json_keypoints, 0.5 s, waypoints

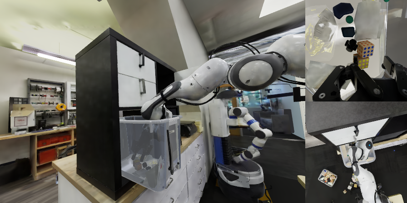R 828 51 102, 27 38 -89, 19 88 43, 59. Camera 382 513 379, 56 -82 7, -82 -57 -6
{"arm": {"points": [795.2, 5.9, 208.3, 820.0, 16.6, 84.9, 835.2, 85.8, 119.1]}}

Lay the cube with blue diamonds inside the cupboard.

{"arm": {"points": [795.2, 10.1, 184.3, 815.6, 16.9, 60.1, 832.9, 86.0, 91.0]}}
